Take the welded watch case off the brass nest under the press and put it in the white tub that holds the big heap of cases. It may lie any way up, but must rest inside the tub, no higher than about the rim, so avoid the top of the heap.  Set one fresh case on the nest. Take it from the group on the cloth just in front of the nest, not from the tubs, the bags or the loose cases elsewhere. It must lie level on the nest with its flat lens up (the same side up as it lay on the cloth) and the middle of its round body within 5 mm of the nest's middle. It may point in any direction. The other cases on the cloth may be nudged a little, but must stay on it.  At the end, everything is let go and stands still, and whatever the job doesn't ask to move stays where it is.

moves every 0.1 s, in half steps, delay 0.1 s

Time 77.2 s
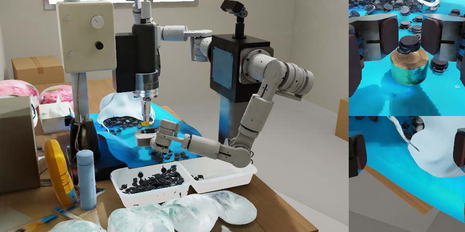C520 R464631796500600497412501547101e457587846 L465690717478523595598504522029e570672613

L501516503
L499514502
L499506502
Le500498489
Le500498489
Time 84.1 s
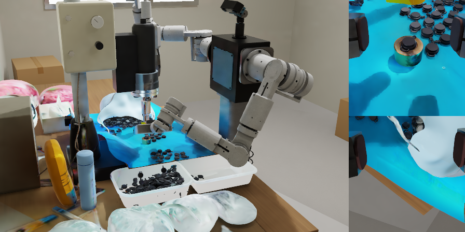C520 R464631796500600497412501547101e457587846 L467683707480541589598503521101e565666602

L500494494
hold
hold
hold
hold
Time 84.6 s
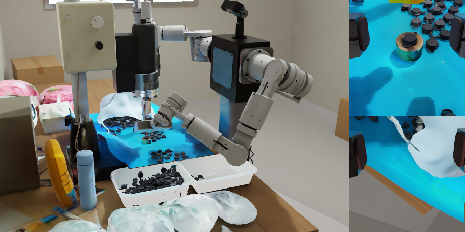C520 R464631796500600497412501547101e457587846 L467681705480546587598504521101e563663598

hold
hold
hold
hold
hold
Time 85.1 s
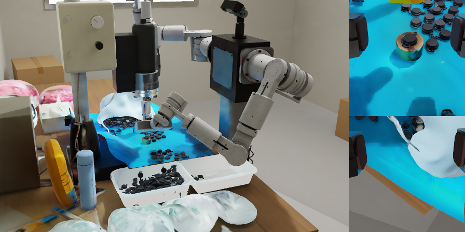C520 R464631796500600497412501547101e457587846 L467681705480546587598504521101e563663598

hold
hold
hold
hold
hold
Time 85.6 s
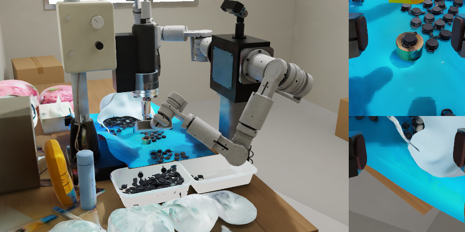C520 R464631796500600497412501547101e457587846 L467681705480546587598504521101e563663598

hold
hold
hold
hold
hold
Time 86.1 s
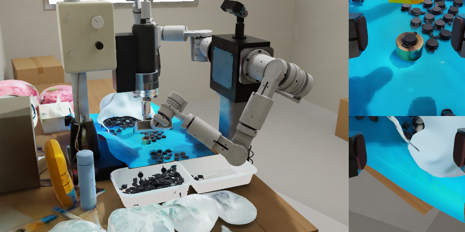C520 R464631796500600497412501547101e457587846 L467681705480546587598504521101e563663598

hold
hold
hold
hold
hold
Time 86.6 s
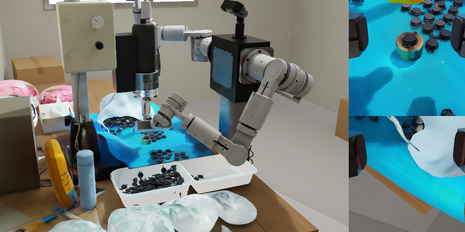C520 R464631796500600497412501547101e457587846 L467681705480546587598504521102e563663598

hold
hold
hold
hold
hold
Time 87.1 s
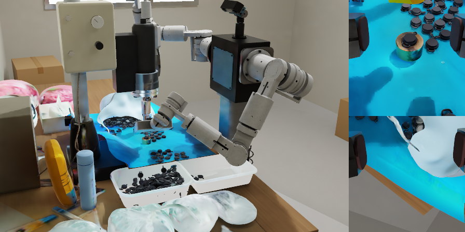C520 R464631796500600497412501547101e457587846 L467681705480546587598504521101e563663598

hold
hold
hold
hold
hold
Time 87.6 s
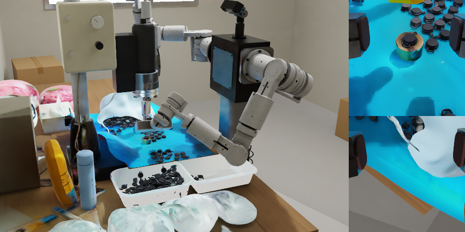C520 R464631796500600497412501547101e457587846 L467681705480546587598504521101e563663598

hold
hold
hold
hold
hold
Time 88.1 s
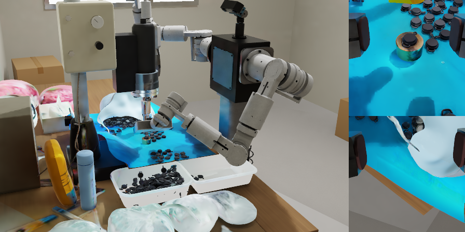C520 R464631796500600497412501547101e457587846 L467681705480546587598504521101e563663598

hold
hold
hold
hold
hold
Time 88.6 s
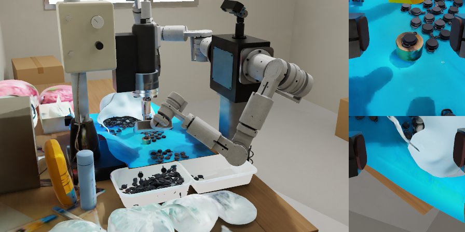C520 R464631796500600497412501547101e457587846 L467681705480546587598504521101e563663598

hold
hold
hold
hold
hold
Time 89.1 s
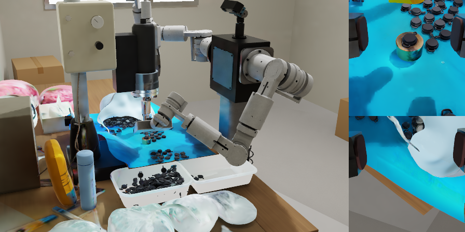C520 R464631796500600497412501547101e457587846 L467681705480546587598504521101e563663598

hold
hold
hold
hold
hold
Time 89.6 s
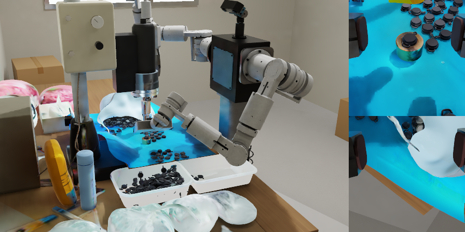C520 R464631796500600497412501547101e457587846 L467681705480546587598504521101e563663598

hold
hold
hold
hold
hold
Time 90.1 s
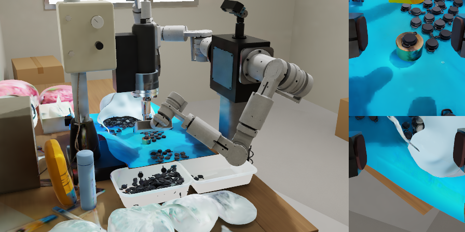C520 R464631796500600497412501547101e457587846 L467681705480546587598504521101e563663598

hold
hold
hold
hold
hold
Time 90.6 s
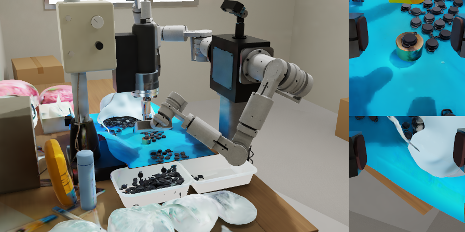C520 R464631796500600497412501547101e457587846 L467681705480546587598504521102e563663598

hold
hold
hold
hold
hold
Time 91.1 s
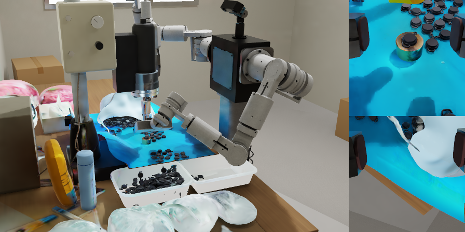C520 R464631796500600497412501547101e457587846 L467681705480546587598504521101e563663598

hold
hold
hold
hold
hold
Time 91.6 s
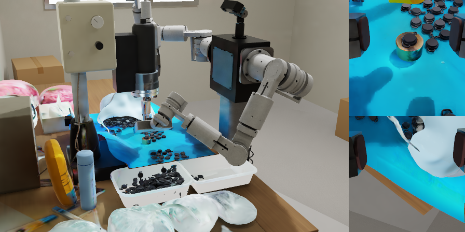C520 R464631796500600497412501547101e457587846 L467681705480546587598504521101e563663598

hold
hold
hold
hold
hold
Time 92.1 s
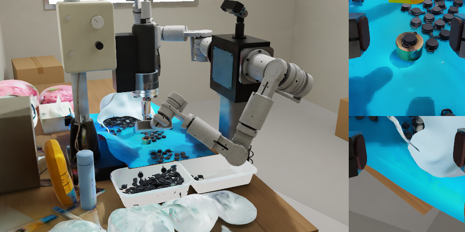C520 R464631796500600497412501547101e457587846 L467681705480546587598504521101e563663598

hold
hold
hold
hold
hold
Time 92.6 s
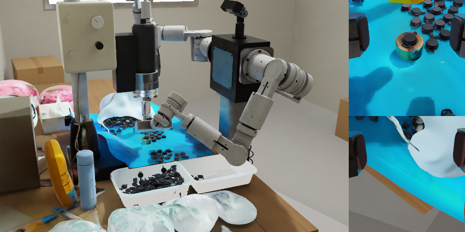C520 R464631796500600497412501547101e457587846 L467681705480546587598504521101e563663598

hold
hold
hold
hold
hold
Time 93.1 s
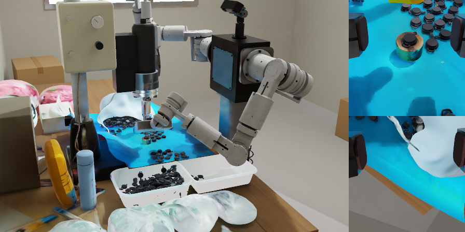C520 R464631796500600497412501547101e457587846 L467681705480546587598504521101e563663598

hold
hold
hold
hold
hold
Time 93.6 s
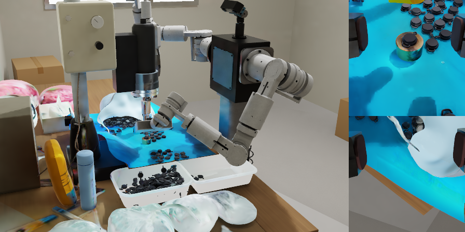C520 R464631796500600497412501547101e457587846 L467681705480546587598504521101e563663598

hold
hold
hold
hold
hold
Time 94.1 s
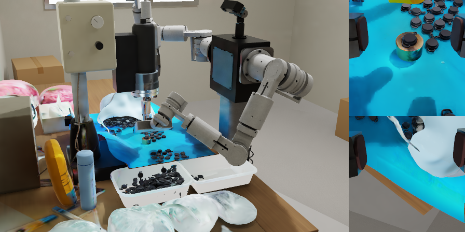C520 R464631796500600497412501547101e457587846 L467681705480546587598504521102e563663598

hold
hold
hold
hold
hold
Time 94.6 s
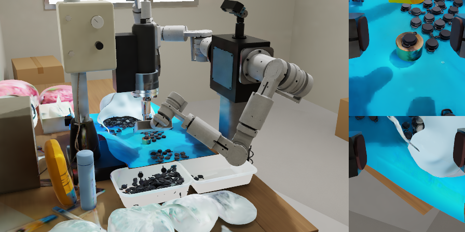C520 R464631796500600497412501547101e457587846 L467681705480546587598504521102e563663598

hold
hold
hold
hold
hold
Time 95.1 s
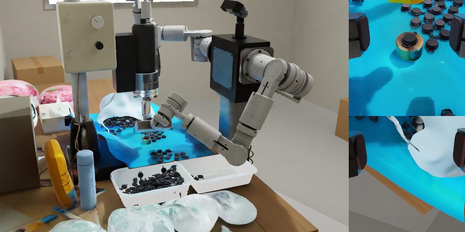C520 R464631796500600497412501547101e457587846 L467681705480546587598504521101e563663598

hold
hold
hold
hold
hold
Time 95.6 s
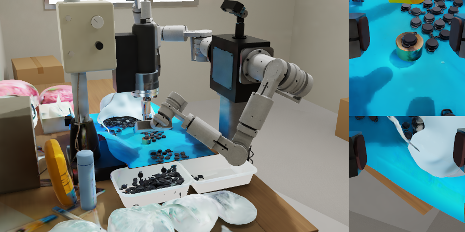C520 R464631796500600497412501547101e457587846 L467681705480546587598504521101e563663598

hold
hold
hold
hold
hold
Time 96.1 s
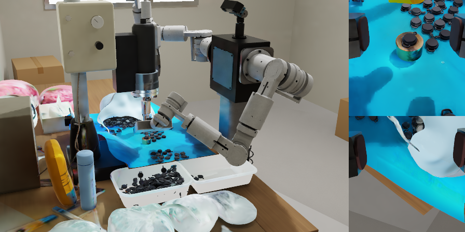C520 R464631796500600497412501547101e457587846 L467681705480546587598504521101e563663598

hold
hold
hold
hold
hold
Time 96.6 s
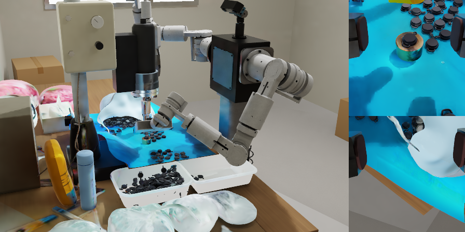C520 R464631796500600497412501547101e457587846 L467681705480546587598504521101e563663598

hold
hold
hold
hold
hold
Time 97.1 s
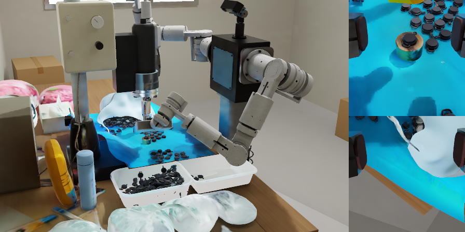C520 R464631796500600497412501547101e457587846 L467681705480546587598504521101e563663598

hold
hold
hold
hold
hold
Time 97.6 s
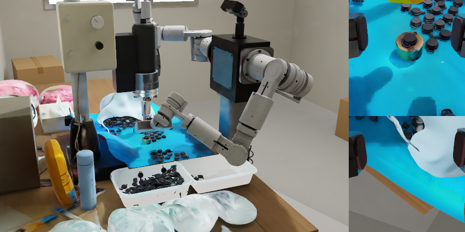C520 R464631796500600497412501547101e457587846 L467681705480546587598504521101e563663598

hold
hold
hold
hold
hold
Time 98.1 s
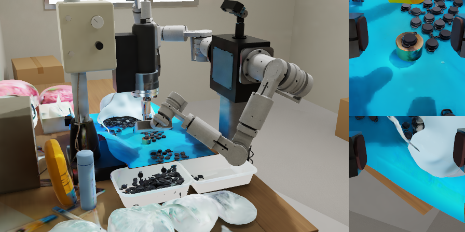C520 R464631796500600497412501547101e457587846 L467681705480546587598504521102e563663598

hold
hold
hold
hold
hold
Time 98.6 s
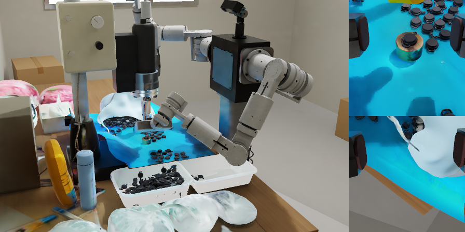C520 R464631796500600497412501547101e457587846 L467681705480546587598504521101e563663598

hold
hold
hold
hold
hold
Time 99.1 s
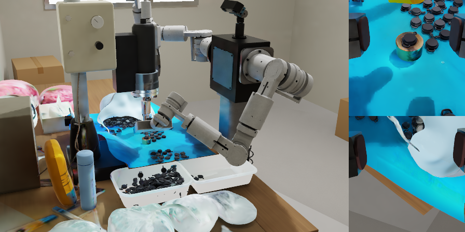C520 R464631796500600497412501547101e457587846 L467681705480546587598504521100e563663598

hold
hold
hold
hold
hold
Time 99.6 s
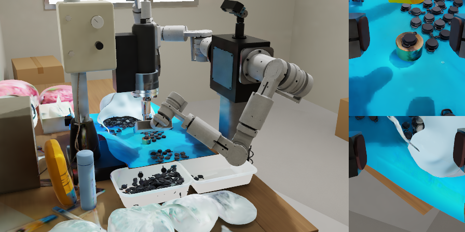C520 R464631796500600497412501547101e457587846 L467681705480546587598504521101e563663598

hold
hold
hold
hold
hold
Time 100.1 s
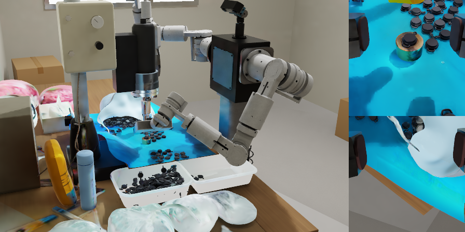C520 R464631796500600497412501547101e457587846 L467681705480546587598504521101e563663598

hold
hold
hold
hold
hold
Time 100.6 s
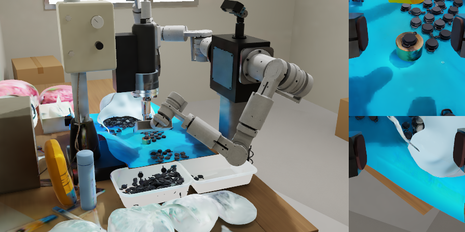C520 R464631796500600497412501547101e457587846 L467681705480546587598504521101e563663598

hold
hold
hold
hold
hold
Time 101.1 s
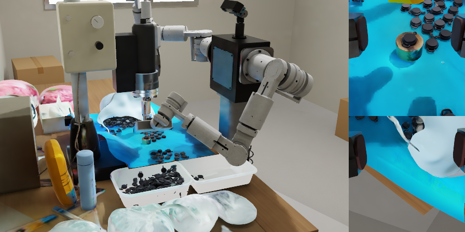C520 R464631796500600497412501547101e457587846 L467681705480546587598504521101e563663598

hold
hold
hold
hold
hold
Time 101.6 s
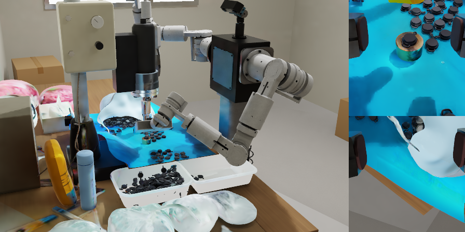C520 R464631796500600497412501547101e457587846 L467681705480546587598504521102e563663598

hold
hold
hold
hold
hold
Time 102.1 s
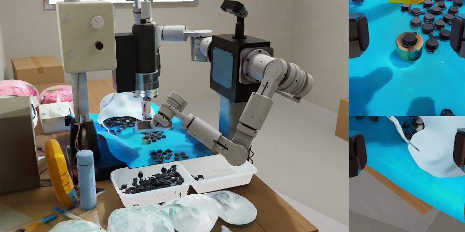C520 R464631796500600497412501547101e457587846 L467681705480546587598504521101e563663598

hold
hold
hold
hold
hold
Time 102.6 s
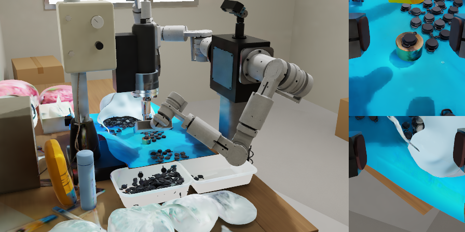C520 R464631796500600497412501547101e457587846 L467681705480546587598504521101e563663598

hold
hold
hold
hold
hold
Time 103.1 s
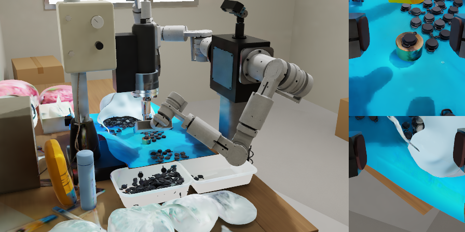C520 R464631796500600497412501547101e457587846 L467681705480546587598504521101e563663598

hold
hold
hold
hold
hold
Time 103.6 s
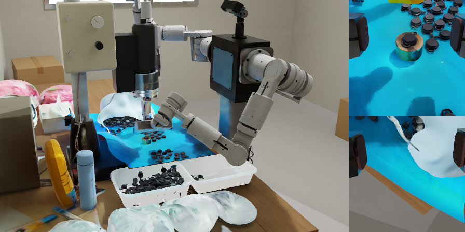C520 R464631796500600497412501547101e457587846 L467681705480546587598504521101e563663598

hold
hold
hold
hold
hold
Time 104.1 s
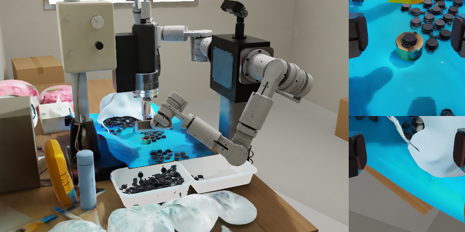C520 R464631796500600497412501547101e457587846 L467681705480546587598504521101e563663598

hold
hold
hold
hold
hold
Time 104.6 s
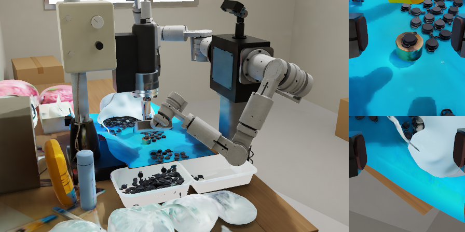C520 R464631796500600497412501547101e457587846 L467681705480546587598504521101e563663598

hold
hold
hold
hold
hold
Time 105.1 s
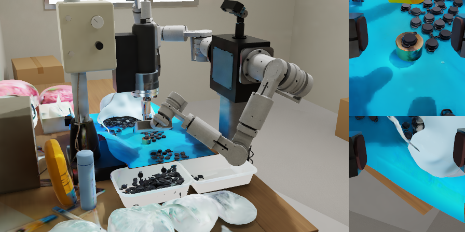C520 R464631796500600497412501547101e457587846 L467681705480546587598504521102e563663598

hold
L499500502500500500460
L499500502500500500460
L500500500500500500460
L500500500500500500460
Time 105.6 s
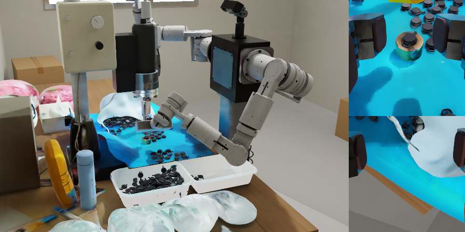C520 R464631796500600497412501547101e457587846 L467681705480546587598504521038e563663598

L500500500500500500491
L500500500500500500484
L500500500500500500495
hold
hold
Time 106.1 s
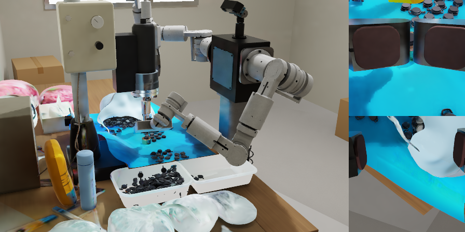C520 R464631796500600497412501547101e457587846 L468682705480546587598504521000e563663598

hold
hold
hold
hold
hold
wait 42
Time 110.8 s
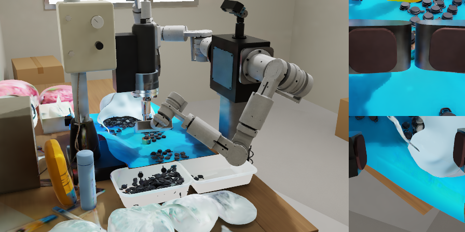C520 R464631796500600497412501547101e457587846 L468682705480546587598504521000e563663598

hold
hold
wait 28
L500500500500500500540
L498500499500500500540
L500500500500500500540
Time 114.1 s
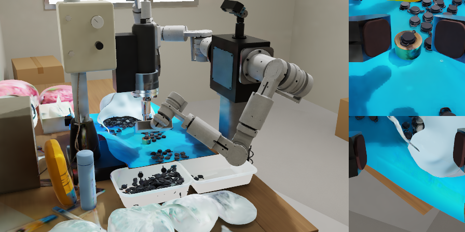C520 R464631796500600497412501547101e457587846 L468682705480546587598504521022e563663598

L500500500500500500540
L500500500500500500540
L500500500500500500527
L500500500500500500511
hold
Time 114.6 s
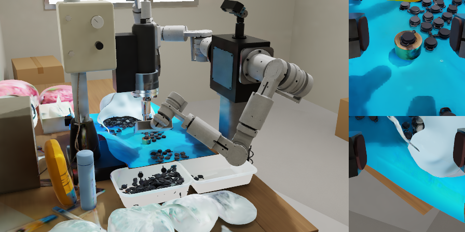C520 R464631796500600497412501547101e457587846 L468682705480546587598504521102e563663598

hold
hold
hold
hold
hold
